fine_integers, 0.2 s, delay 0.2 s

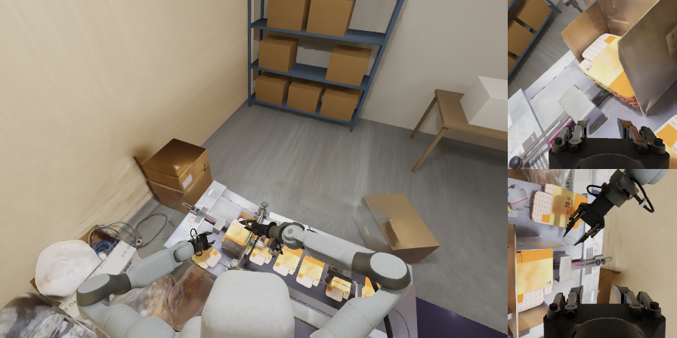R 543 38 346, 43 74 -52, 9 54 84, 49. L 575 223 133, 68 -31 -67, -73 -36 -58, 44. Camera -58 -47 1362, 70 4 -71, 8 -100 1
54251,3825,34619,4056,24403,13054,4878,57540,22337,13296,-21418,16597,-11714,4382

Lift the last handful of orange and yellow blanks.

54254,3826,34626,4053,24414,13041,5010,55693,22759,11953,-27077,9329,-10480,4440
